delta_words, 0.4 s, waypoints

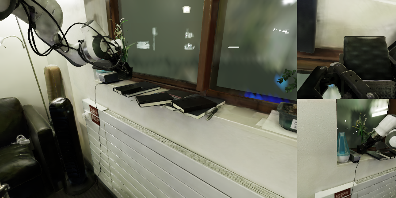R -148 188 952, 35 77 54, -84 0 54, 66. Camera 250, -1 34 94, 100 2 0

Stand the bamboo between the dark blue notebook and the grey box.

R down 24 tipaway 0 close 40
